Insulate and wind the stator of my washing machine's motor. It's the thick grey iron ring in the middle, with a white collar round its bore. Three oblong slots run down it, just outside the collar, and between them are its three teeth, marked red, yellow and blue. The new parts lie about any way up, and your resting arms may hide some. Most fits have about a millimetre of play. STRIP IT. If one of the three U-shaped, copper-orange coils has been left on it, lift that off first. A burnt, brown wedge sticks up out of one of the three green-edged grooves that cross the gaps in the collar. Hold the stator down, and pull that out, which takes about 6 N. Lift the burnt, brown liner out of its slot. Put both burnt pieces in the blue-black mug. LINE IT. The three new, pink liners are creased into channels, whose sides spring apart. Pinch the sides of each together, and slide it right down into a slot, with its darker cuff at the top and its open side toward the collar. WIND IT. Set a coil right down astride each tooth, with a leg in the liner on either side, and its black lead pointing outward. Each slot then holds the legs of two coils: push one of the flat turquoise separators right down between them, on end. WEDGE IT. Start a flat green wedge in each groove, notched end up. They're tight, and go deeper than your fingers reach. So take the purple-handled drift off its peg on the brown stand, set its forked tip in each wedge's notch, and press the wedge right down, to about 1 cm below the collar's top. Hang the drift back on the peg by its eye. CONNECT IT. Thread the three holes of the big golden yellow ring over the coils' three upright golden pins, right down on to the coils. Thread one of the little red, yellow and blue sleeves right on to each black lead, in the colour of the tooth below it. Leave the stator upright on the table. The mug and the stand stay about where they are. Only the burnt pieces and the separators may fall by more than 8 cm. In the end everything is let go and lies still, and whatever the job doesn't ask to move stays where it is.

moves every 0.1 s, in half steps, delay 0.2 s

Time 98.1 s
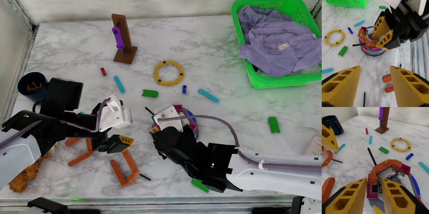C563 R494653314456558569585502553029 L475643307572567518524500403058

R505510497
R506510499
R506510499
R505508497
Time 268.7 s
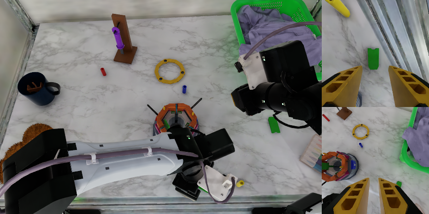C563 R546633328476583551591500542016 L519668276521597486451499413052

hold
hold
hold
L503508505
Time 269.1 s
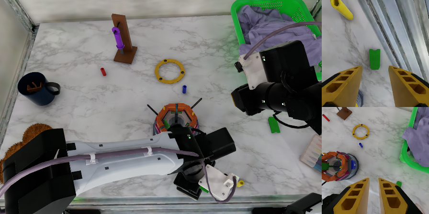C563 R546633328476583551591500542016 L520667276522597487451499413052

L508518508501498498500
L506528507
L503534503500498500500
L494534501
L485536499497498507500
L481530498497498507500
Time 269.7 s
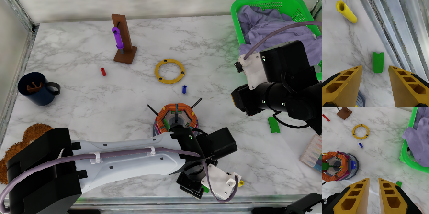C563 R546633328476583551591500542016 L522668277525596488451502413052

L483524496497498507500
L483522496497498507500
L483520496497498507500
L483520496497498507500
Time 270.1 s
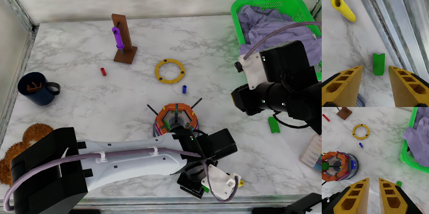C563 R546633328476583551591500542016 L522670277524596488451501413052

L483520496497498507500
L485518497
L489512498
L494506499
L496506499
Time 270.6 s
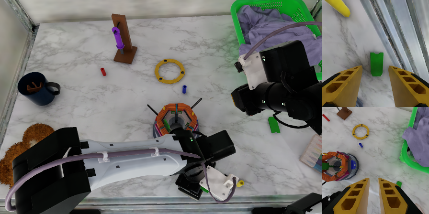C563 R546633328476583551591500542016 L521672277523597487451500413052

L496506499
L496506499
L496506499
L496506499
L496506499
L496506499
L496506499
L494506499
L496506499500500502460
L496506499500500502460
L493506497499500502467
L493506497499500502476
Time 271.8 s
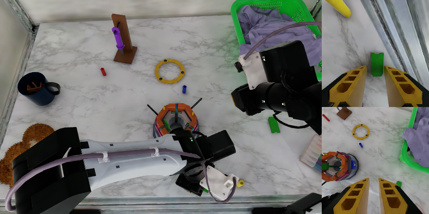C563 R546633328476583551591500542016 L521672277523596487451500413029

L493506497499500502476
L493506497499500502476
L493506497
L493506497
L493504497
L493504497
L493504497
L493504497
L493504497
L493504497
L493504497
L493504497
L493504497
L493504497
L493506497
R485494497493494506500 L489492496
R470486493486486509500 L486478495497500505490
R431462487472472521507 L491444498500496500490
R397440481460458530507 L499408504502490491490
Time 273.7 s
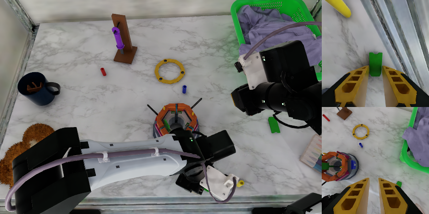C563 R545633328475583550590502543016 L521672277523596487451500413025

R379424483455452537508 L496364511506480480490
R375420482454448540505 L505322521509470467490
R377430492459452534507 L509300531512464456490
R382436503466456531505 L506302534510464455490
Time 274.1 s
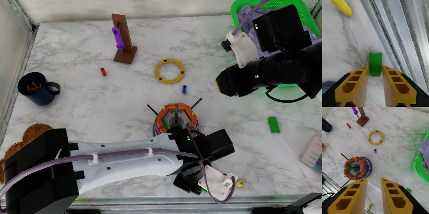C563 R530620333454582533580523555027 L520663277527596489455503410025

R410478492474468520500 L504318542509460453490
R437512478480478511500 L504330551509458451490
R468526466482484504500 L503350575512450438490
R480522474486490503500 L507364601517442424490
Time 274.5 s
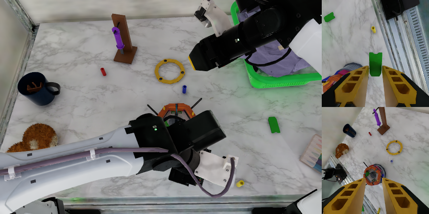C563 R515612338441578520569537563032 L520642281544590498470513405025

R489524480488492501500 L501386619519436415490
R490524482488494501500 L499396630521436413490
R490520484488494501500 L498394632522438409490
R491518486490494500500 L494384635525440406490
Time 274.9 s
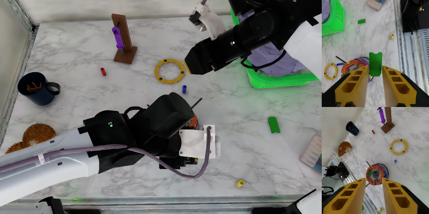C563 R513613336439578516567539564032 L515635295563575520507520402025

R491516488490494500500 L492376631529444405490
R495516489492496500500 L487366630535446402490
R498512490494496499500 L482372625536452407490
R501506494 L477380622537456411490
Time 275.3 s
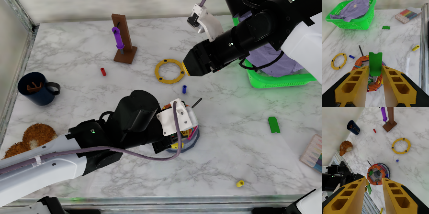C563 R512614335438578513565541564032 L510636310572557540537518409025

L485402602533466429490
L488422579527474447490
L497412550525484459490
L502402534525490465490
